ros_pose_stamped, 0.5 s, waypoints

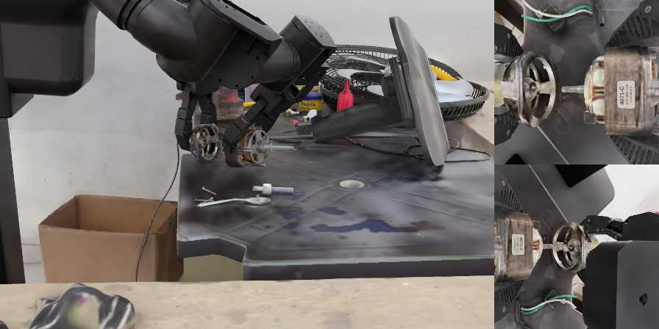R 312 69 52, -47 39 -79, 64 77 0, 77. L 223 152 30, -6 2 -100, -66 -75 3, 54. Camera 232 -1278 428, 7 95 -30, 100 -7 0
right_pose: {position: {x: 0.3123, y: 0.0687, z: 0.0515}, orientation: {x: -0.322, y: -0.889, z: -0.111, w: 0.307}}
right_gripper: {position: 0.0773}
left_pose: {position: {x: 0.2228, y: 0.1524, z: 0.0305}, orientation: {x: 0.936, y: -0.351, z: -0.033, w: 0.002}}
left_gripper: {position: 0.0535}

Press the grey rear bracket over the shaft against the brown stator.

right_pose: {position: {x: 0.3123, y: 0.0686, z: 0.0515}, orientation: {x: -0.321, y: -0.889, z: -0.111, w: 0.307}}
right_gripper: {position: 0.0366}
left_pose: {position: {x: 0.2256, y: 0.1528, z: 0.0238}, orientation: {x: 0.936, y: -0.350, z: -0.044, w: -0.006}}
left_gripper: {position: 0.0722}
